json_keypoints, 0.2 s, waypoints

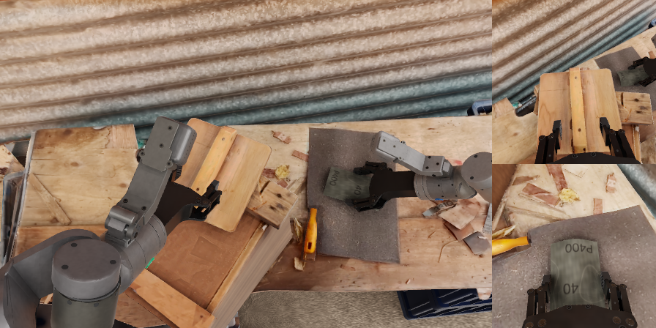R 520 -222 28, 29 65 -71, 91 -41 -1, 64. L 445 77 303, 67 -37 -64, -47 -88 1, 50. Camera 189 26 912, 41 -3 -91, -8 -100 0
{"right": {"points": [485.2, -299.1, 112.7, 481.6, -204.4, 28.0, 557.8, -238.8, 27.6]}, "left": {"points": [364.2, 120.7, 380.3, 428.1, 45.8, 303.2, 461.4, 107.5, 302.7]}}

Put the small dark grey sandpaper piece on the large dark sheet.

{"right": {"points": [485.3, -299.1, 112.7, 477.6, -202.6, 28.1, 561.8, -240.7, 27.5]}, "left": {"points": [374.4, 116.3, 370.8, 438.3, 41.0, 294.2, 471.4, 102.3, 293.2]}}
